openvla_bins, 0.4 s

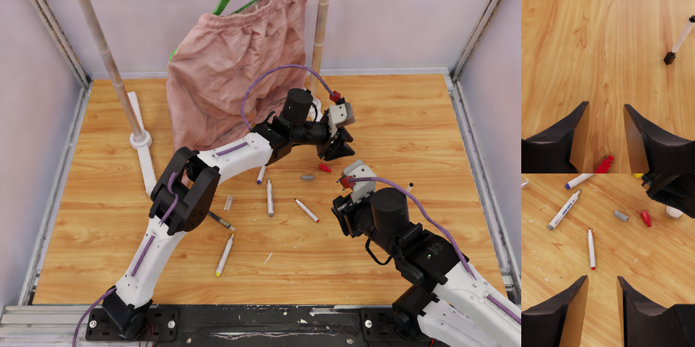R 172 68 891, -46 -43 77, 82 -55 18, 30. L 221 -72 1024, 97 5 25, 8 87 -48, 35. Camera 979, -3 -50 -86

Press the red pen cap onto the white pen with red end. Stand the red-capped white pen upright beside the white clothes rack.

117 136 172 118 125 123 84 96 128 150 127 123 159 100
